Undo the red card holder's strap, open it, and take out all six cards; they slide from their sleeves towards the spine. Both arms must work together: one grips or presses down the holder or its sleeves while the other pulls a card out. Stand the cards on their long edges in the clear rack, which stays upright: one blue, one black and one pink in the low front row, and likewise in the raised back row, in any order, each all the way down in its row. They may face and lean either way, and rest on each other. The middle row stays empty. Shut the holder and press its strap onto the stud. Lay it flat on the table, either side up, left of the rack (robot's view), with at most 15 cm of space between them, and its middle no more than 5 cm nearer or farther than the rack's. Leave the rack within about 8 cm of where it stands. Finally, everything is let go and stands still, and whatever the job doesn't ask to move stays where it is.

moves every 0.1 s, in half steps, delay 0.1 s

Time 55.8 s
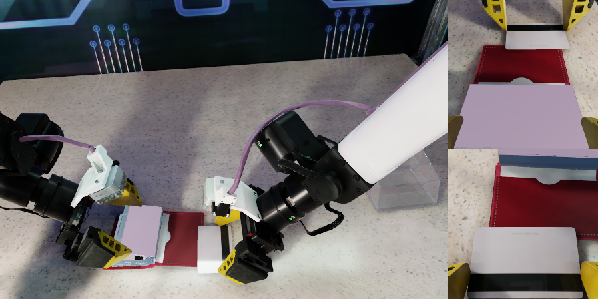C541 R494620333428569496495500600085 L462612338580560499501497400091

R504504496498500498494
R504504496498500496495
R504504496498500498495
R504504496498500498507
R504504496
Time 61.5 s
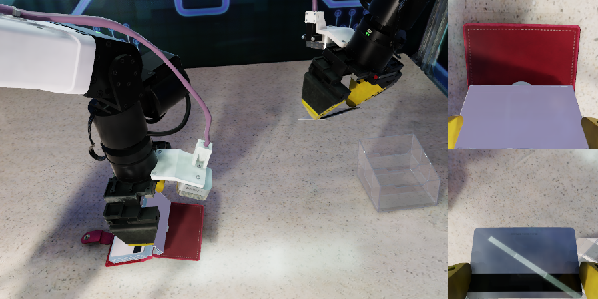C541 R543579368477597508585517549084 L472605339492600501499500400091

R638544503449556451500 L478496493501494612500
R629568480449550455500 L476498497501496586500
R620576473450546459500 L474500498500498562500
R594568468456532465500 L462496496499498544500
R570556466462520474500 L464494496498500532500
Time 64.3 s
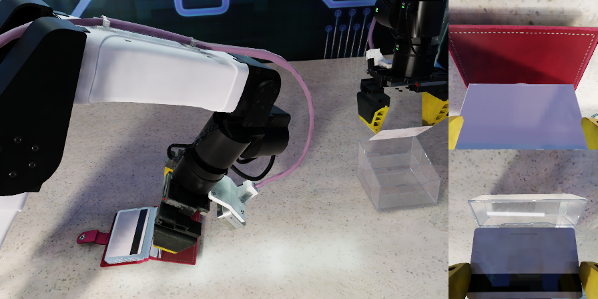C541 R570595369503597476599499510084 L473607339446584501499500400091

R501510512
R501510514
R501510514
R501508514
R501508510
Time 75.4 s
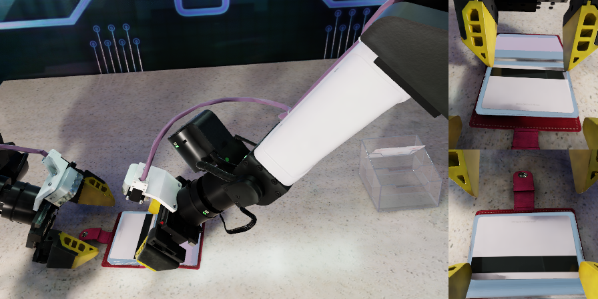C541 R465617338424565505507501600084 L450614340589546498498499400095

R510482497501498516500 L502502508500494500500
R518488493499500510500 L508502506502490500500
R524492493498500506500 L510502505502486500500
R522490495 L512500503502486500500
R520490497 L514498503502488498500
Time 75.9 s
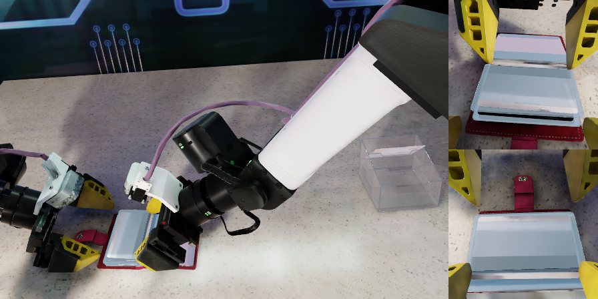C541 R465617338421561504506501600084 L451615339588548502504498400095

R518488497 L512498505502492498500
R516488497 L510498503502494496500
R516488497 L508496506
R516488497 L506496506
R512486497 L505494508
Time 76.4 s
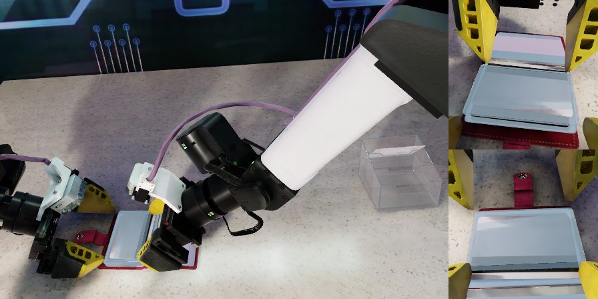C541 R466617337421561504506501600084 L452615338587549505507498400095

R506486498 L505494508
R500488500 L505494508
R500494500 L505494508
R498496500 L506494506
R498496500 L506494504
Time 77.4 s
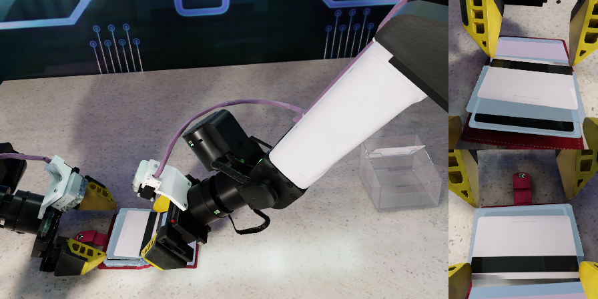C541 R468615338421561504507501600084 L452614339588547506507499400095

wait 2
L500500502500498500500
L500502504500494500500
L500502502500492500500
L502502502502490502500
L508500500500492502500
L516502501500494502500
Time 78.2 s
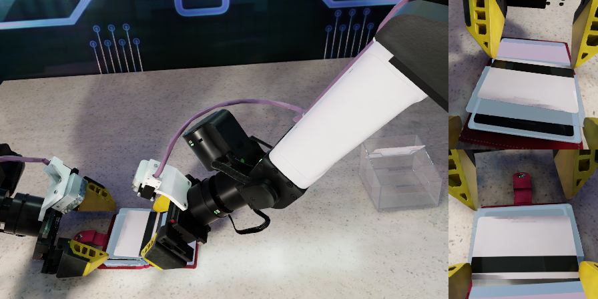C541 R468615338421561504507501600084 L453614338588546510512499401095

L520502501
L520504501
L514504505498498502500
L508504506
L503504510
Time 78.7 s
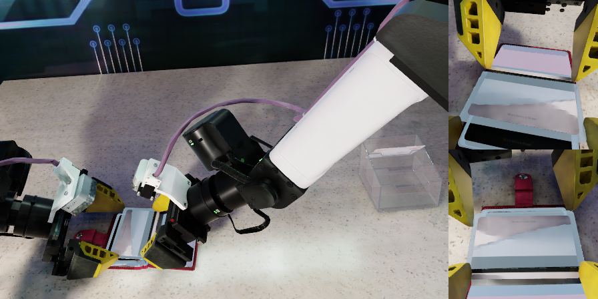C541 R468615338420560504507501600084 L457614338588546510512499401095

L499504514
L503504510
L507504508
L512504503500508504500
L514506497500512504500
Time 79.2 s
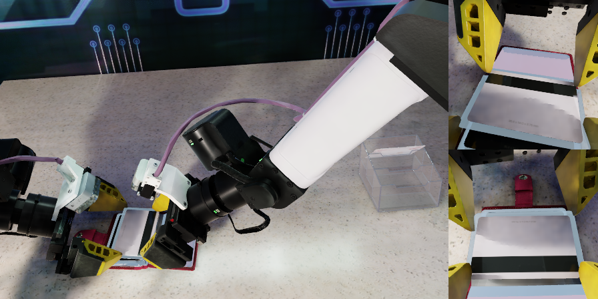C541 R468615338420560504506501600084 L458614338588546510512498401095

L510506497500516504500
L508506495498520504500
L504510498496518504500
L502512498494516504500
L500512500496510502500
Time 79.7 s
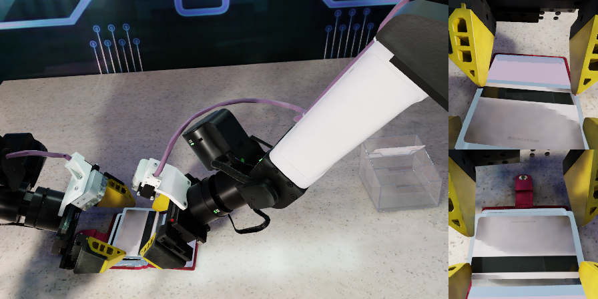C541 R468615338420560504506501600084 L460613339589546503503500400095

L500512502498506502500
L498512502
L498512502
L498512502
L498512502
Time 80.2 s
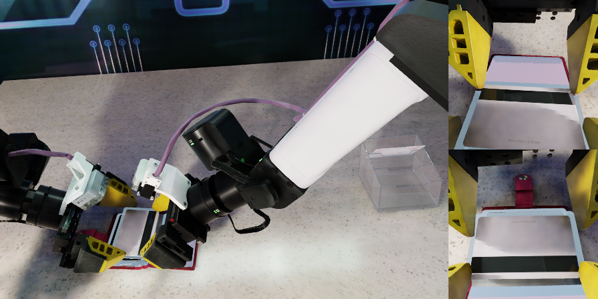C541 R468615338420560504506501600084 L460613339589546501501501400095

L498512502
L498510502
L498506502
L498504500
L498504500
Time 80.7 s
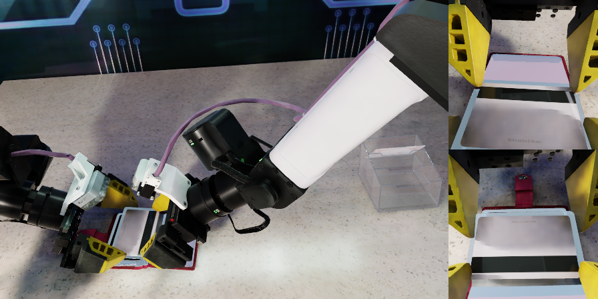C541 R468615338420560505507501600084 L460614339589545500500499400095

L498504500
L498504502
L498504500
L498504500
L498504500
L498502500500500502495
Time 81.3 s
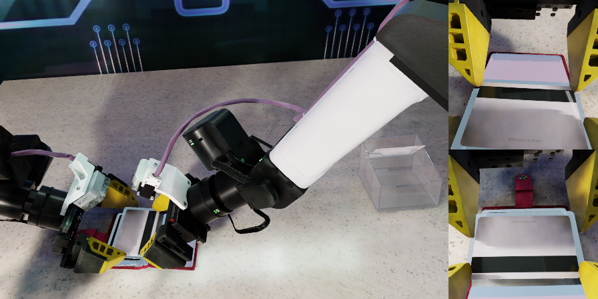C541 R468615338420560505507501600084 L460614339589546499500499400095

L500500500500500502495
L500500502500500500494
L500500502500500500494
L500500502500500500495
L500500502500500500495
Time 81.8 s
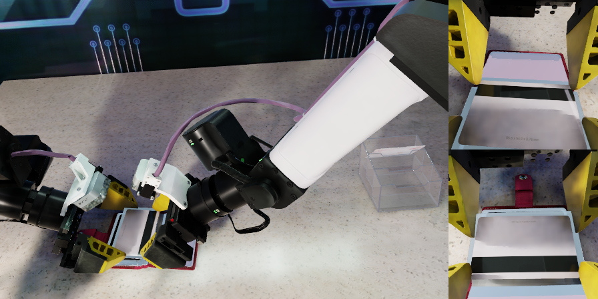C541 R468615338420560505507501600084 L460615338588547499500499400092

L500500502500500500507
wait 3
R504500498
R510500499
R522500495
R535500492500498500500
R555498489
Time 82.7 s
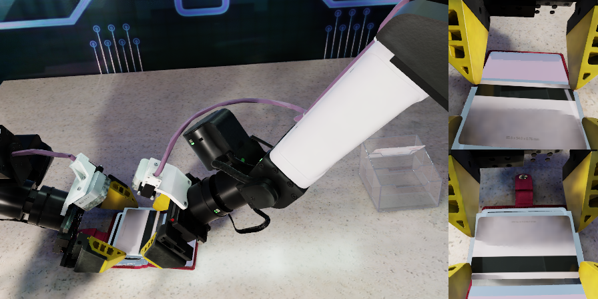C541 R468615338420560505507501600084 L460615339588547499499499400092

R567498490
R571496492
R567496492
R549494493
R531492492
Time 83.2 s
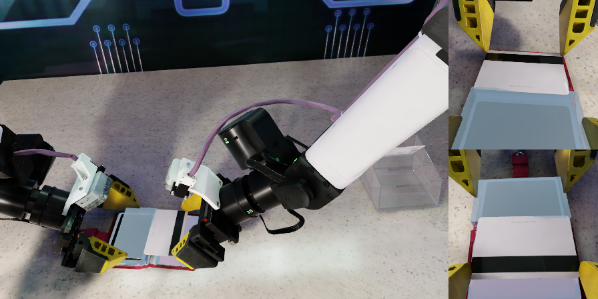C541 R481615338421561506509502600084 L461615338588547498499499400092

R515492491
R509496489
R509498489
R509500489
R509500491
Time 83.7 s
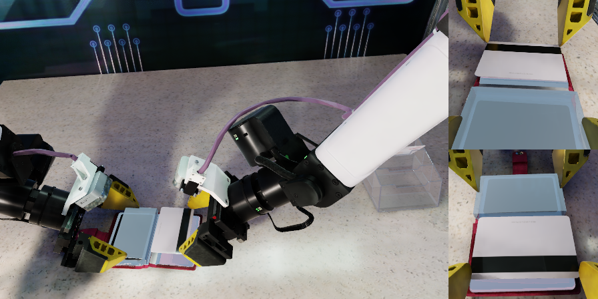C541 R482614338420560506508501600084 L460615339588547498499499400092

R509500491
R506498492
R504496496
hold
hold
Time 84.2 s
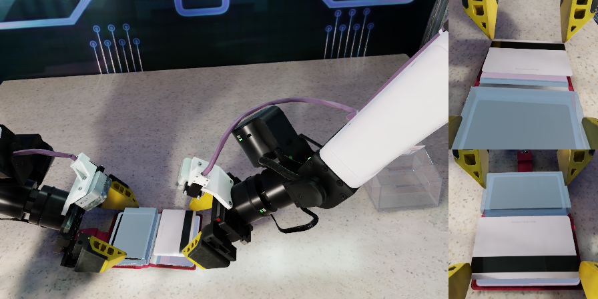C541 R483614337420560504506501600084 L460615339588547499499499400092

hold
hold
R522506493487512485507
R547510487476522472500
R577484487465538458500
R601464490457550447500
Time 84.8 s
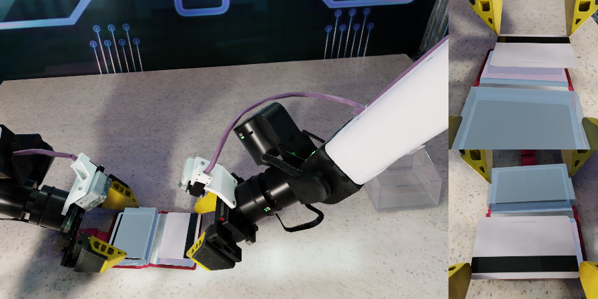C541 R486613335424564503509507599084 L460615339588547499499499400092

R620446505455558443500 L498504498498498504500
R629438516457560445500 L494508496493496510500
R647450523455562443500 L488512493490494533500
R663466518454562441500 L483514491486490557500
R669470516452562439500 L477506491488488591500
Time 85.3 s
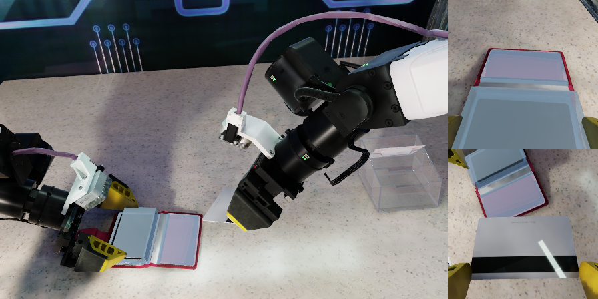C541 R509598339446584508547523585084 L460615339585553500501498400092

R671468515452560439500 L473498484489486616500
R669460516452558441500 L475490484492486628500
R669462516452558441500 L471482484494484632500
R665474514448556441500 L467480484498484634500
R664482510446556441500 L461474484502482636500
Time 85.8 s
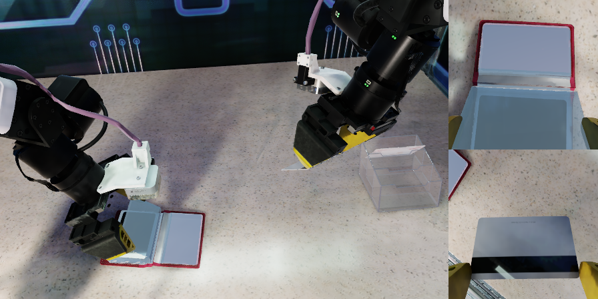C541 R539587349472596504581522554084 L464610339535594502500502400092

R656498508449554443500 L465472486502484634500
R650510507451552445500 L469470488504486634500
R634526498453548451500 L476472493506490627500
R623536496457544455500 L484468495511494621500
R591532490464532464500 L486474497510496597500
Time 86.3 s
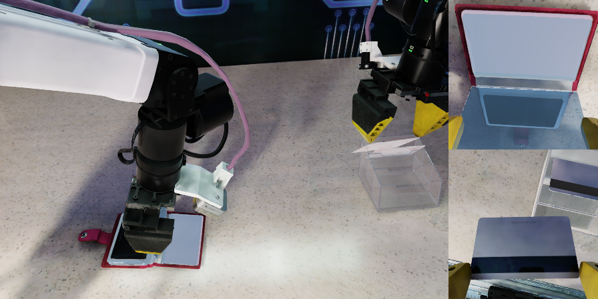C541 R564588355493599487598510520084 L472609338467594502499502400092

R567522490472522470500 L488476499509500575500
R539510490479510479500 L480474499507502549500
R525504492483506483500 L482472499506504530500
R521502489485504485500 L478472501505504522500
R519504489485504487500 L478472499503506520500
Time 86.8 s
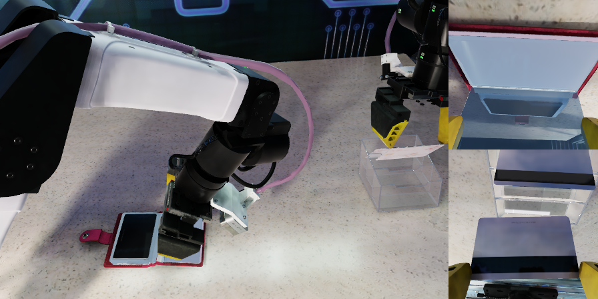C541 R569590355498598482599505511084 L474611339448585503500504400092

R519504489485502487500 L480474499503506520500
R519504489485502487500 L480476499503506520500
R517504489487502489500 L480476499503506520500
R513502489491502491500 L480476499503506520500
R508500493494500496500 L480480499503506518500
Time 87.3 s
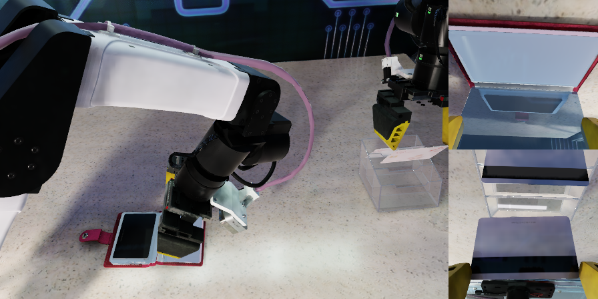C541 R571591354502597476599500510084 L474609339445584504500505400092

R504498496 L484484497501506514500
L486490497499504510500
L492494500500502506500
L496498500
hold
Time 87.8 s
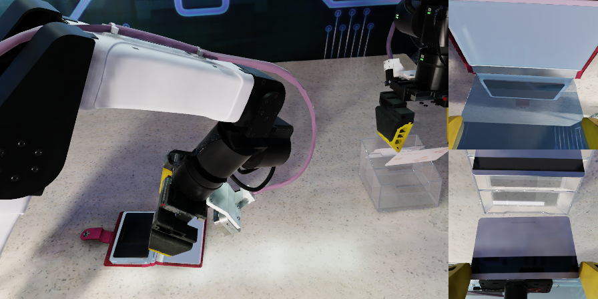C541 R572591354503597475599499510084 L471607339440580506497505400092

hold
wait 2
R500508502496502500500
R500516502492504500500
R502526502488504499500
R502530498486506499500
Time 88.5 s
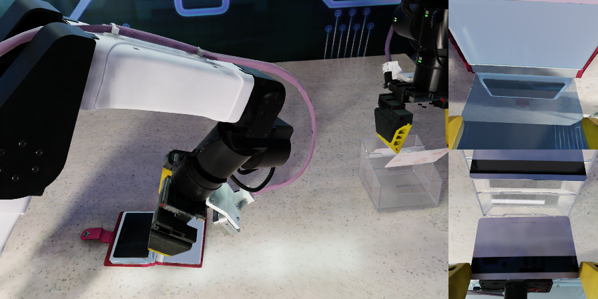C541 R572593354503596471600499510084 L471607339440580506497505400092

R502520498490506499500
R500510500496504500500
hold
hold
hold
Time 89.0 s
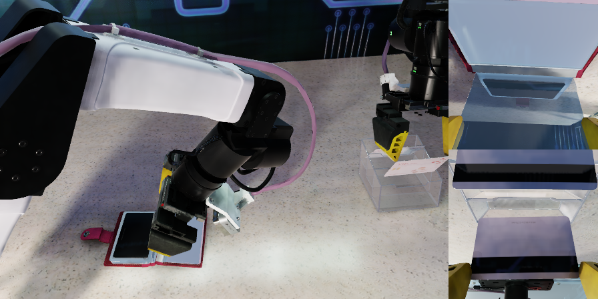C541 R573596354503594467600500509084 L471607339440580506497505400092

hold
R500502500498502500504 L502500498500500498514
R500506502
R502520504490502499500 L504498498498500496500
R502534506486502499500 L504498498496500494500
R502548506482502499500 L512484497495502484500
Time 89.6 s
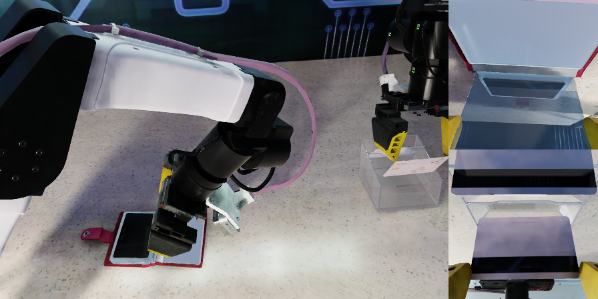C541 R573597355503594466600499508084 L471607339440580506497505400094

R500552502482502499500 L518472497494502472500
R500544502488500499500 L520458503493506447500
R500536502494500500500 L519446509493508425500
R500524502 L499452518492510407500
R500520502500500500500 L490466527494512397500
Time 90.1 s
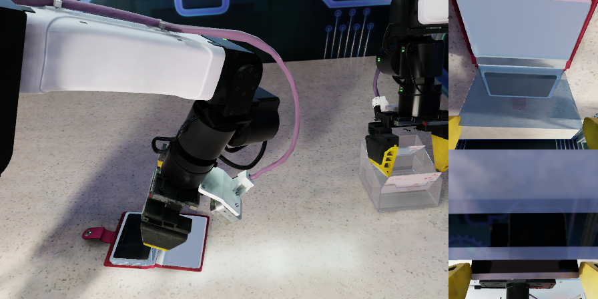C541 R573605354503590456600500507084 L471602338458591503496502400095

R500518498 L484496531499514394500
R500516496 L490516535505516392500
R500516498498500500514 L510538535510514396469
R500516496498500500512 L530548536514510401469
R500516496498500500508 L558546534517508417483
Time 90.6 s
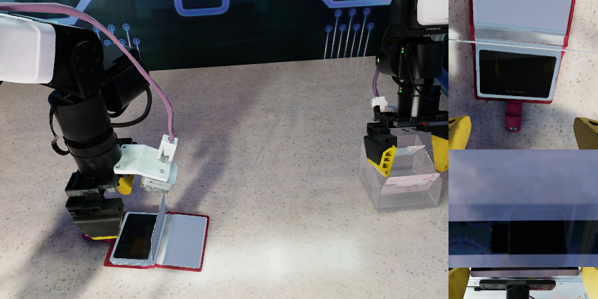C541 R573606355503590456600500507091 L458604338510599495501495400073

R500512496 L574538533516504429500
R500502494 L590518534517502445500
R500492496502500500500 L592512532515500457500
R492468500512496505500 L591510526512500469500
R486446501522494507500 L591512514507500476500
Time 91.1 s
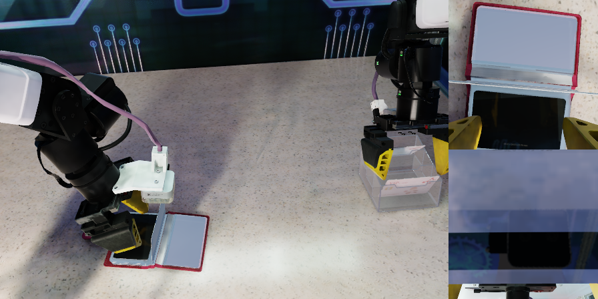C541 R573607355503589455600500507095 L467613338538593498500498400064

R452432503537478522500 L582510507503500480500
R418420505552462533500 L572506506501500482500
R370428498559442550500 L552486505501504478500
R334440494562426560500 L542466505502508470500
R320452491564420566500 L516434507505512452500
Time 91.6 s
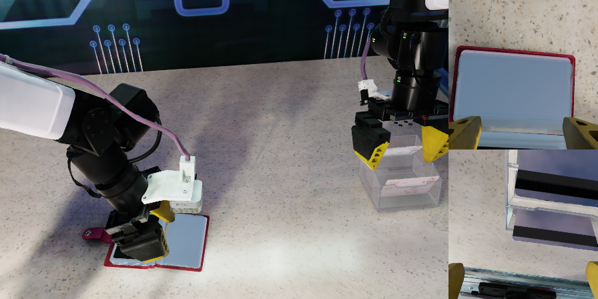C541 R559597352496597477595511530095 L475615335540591494498495400064

R316454493564418568500 L494408506508516434500
R314452496568418570500 L443408509513516421521
R308450498570418570500 L408424498515518413521
R304452496572416575500 L390468495513514417522
R302450496573414577500 L390498495513512419511
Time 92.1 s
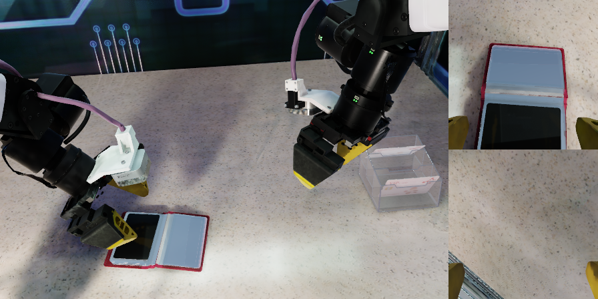C541 R528596344469595497561522576095 L459605340570571498498499400089

R302450494573416579500 L422530497508508432506
R300442492575418579500 L450542503507504446500
R304448496567430576500 L487518513514500465500
R308452500560442574500 L507502518515498477500
R317482509542462563500 L511488517513496483500
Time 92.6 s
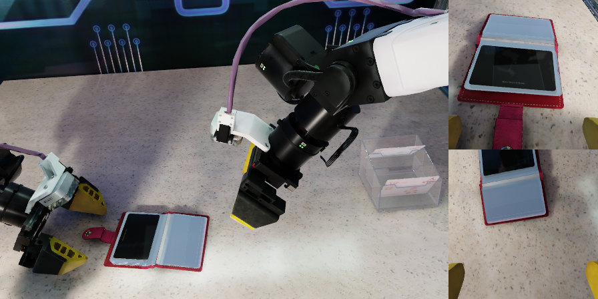C541 R497598339438579503515508599095 L447615338585552494496494400094

R329512507527476550500 L509488515509496485500
R355524505518486539500 L509490513509496487500
R377524504514492533500 L507492512509496487500
R409506508512494529500 L507492512507496486500
R429496512512496525500 L507492512507496486500
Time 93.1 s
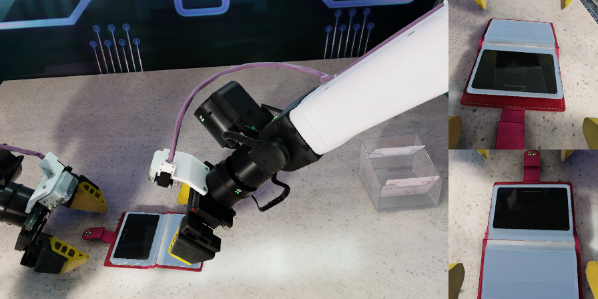C541 R477614336431572498503506600095 L447615338586551494496496400094

R447476515513498523500 L507492512507496488500
R455464515513496521500 L505492512507496490500
R459458513513496521500 L503494510506496492500
R463458512513496519500 L502496508504498496500
R463460512513496519500 L500500504
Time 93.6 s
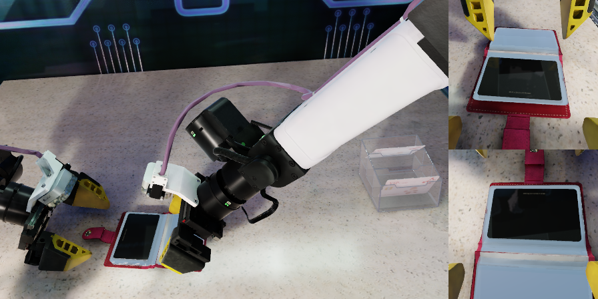C541 R475616336430571498504506600095 L448614339588547497497498400094

R463460512513496519500
R463460512511496519500
R467462510511496517500
R473468508509498513500
R480474507505498510500
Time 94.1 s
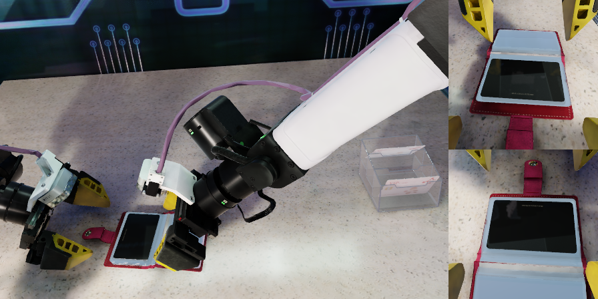C541 R472614337427568500502503600095 L448614340588547497497499400094

R488480505504498506500
R494488504
R500494500
hold
hold
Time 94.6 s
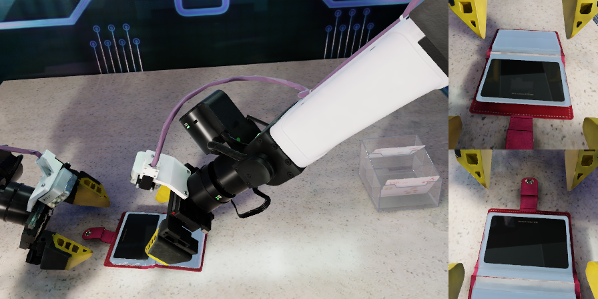C541 R470612338425566501502501600095 L448614340588547497497499400094

hold
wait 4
R496502502500504502500
R492504507502510502500
R485518509502514502500
R481530509502518502500
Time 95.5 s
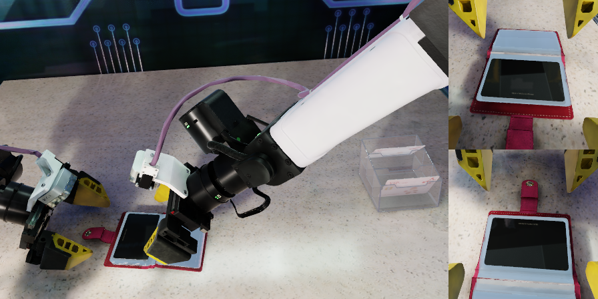C541 R469611338424565501502501600095 L448614340588547497497499400095

R486544505500516498500
R496558504498514494500
R506556502498512492500
R510548503499510490500
R512542501498508492500
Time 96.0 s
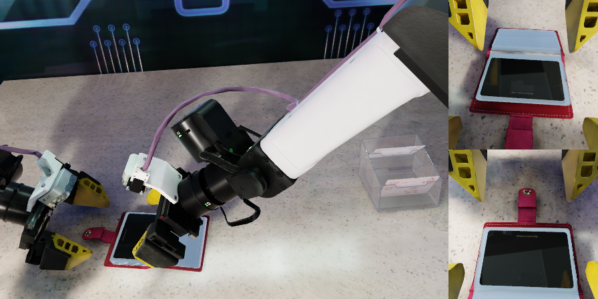C541 R465613338422563504506501600095 L448614340588547497497499400095

R512542501499508490500
R512540501499508490500
R512540501499508490500
R512540501499508490500
R512540501498508492500
R512534499498506492500
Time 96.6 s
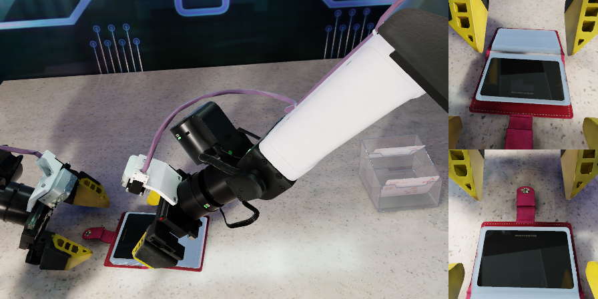C541 R465614338423563505507501600095 L448614340588547497497499400095

R510522499500504494500
R504508500
hold
hold
hold
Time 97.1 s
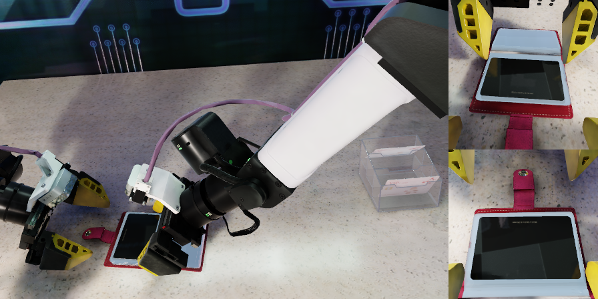C541 R467618338425566507510500600095 L448614340588547497497499400095

hold
R500500500498500500495
R500500500498500500495
R500498500498500500492
R500500500500500500492
R500500500500500500492
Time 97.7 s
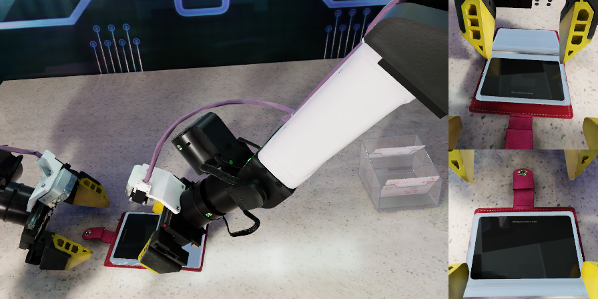C541 R467618338425566507510501600085 L448614340588547497497499400095

R500500500500500500493
R500500500500500500495
R500500500500500500495
R500500500500500500506
hold
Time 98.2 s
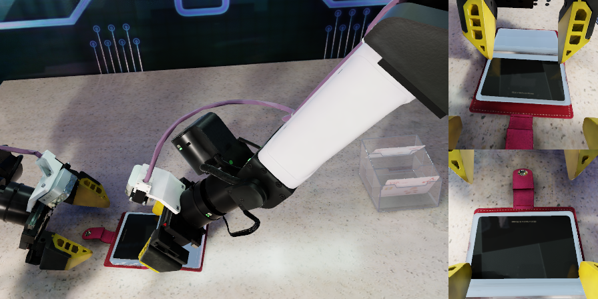C541 R467618338425566507510501599084 L448614340588547497497499400095

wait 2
R498492500500498506500
R496486500501498510500 L500500502
R502480500501498514500 L502500504500498500500
R506476498501498516500 L504500504500496500500
R510476495499496514500 L510502507500494500500
R514476495499496510500 L514502507502494498500
R512476495500496506500 L520500503502494498500
